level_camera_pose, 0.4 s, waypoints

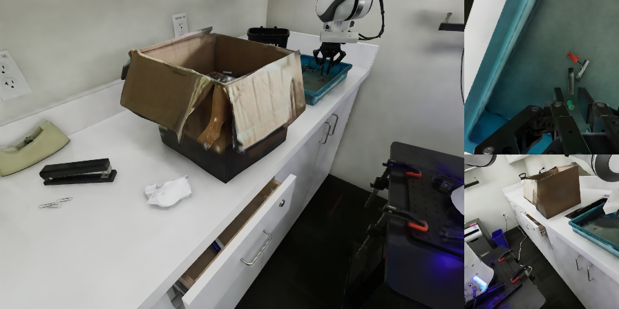R 408 404 1047, 1 100 0, -98 1 21, 22. Camera 439, -1 64 76, 100 1 0
R602601512501600500402501521022

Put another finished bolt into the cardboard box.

R601603513500600500401500511022
